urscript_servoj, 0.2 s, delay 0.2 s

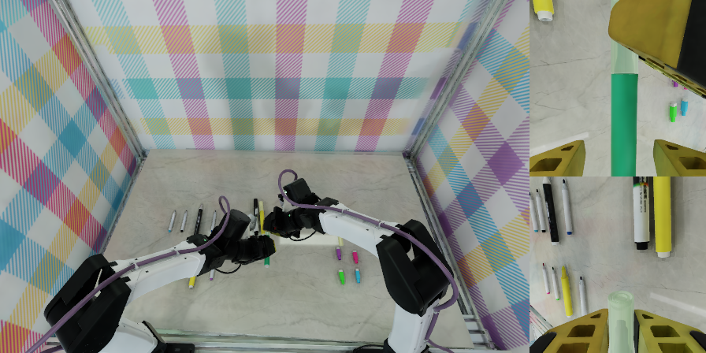R joints 35 108 73 -21 -27 46, 338 17 98, 15 65 -75, 0 -76 -65, 13. L joints -40 87 45 -7 16 -53, 266 25 97, 30 -62 -73, 2 -76 65, 43. Camera -80 4 868, 63 3 -77, 3 -100 -2
servoj([0.6081, 1.8878, 1.2684, -0.3640, -0.4646, 0.8074]) # right
rq_move(218) # right
servoj([-0.6919, 1.5124, 0.7854, -0.1226, 0.2833, -0.9259]) # left
rq_move(138) # left

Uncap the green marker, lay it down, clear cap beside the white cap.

servoj([0.6081, 1.8878, 1.2684, -0.3638, -0.4646, 0.8087]) # right
rq_move(255) # right
servoj([-0.7049, 1.5461, 0.7893, -0.0631, 0.2536, -0.9421]) # left
rq_move(137) # left
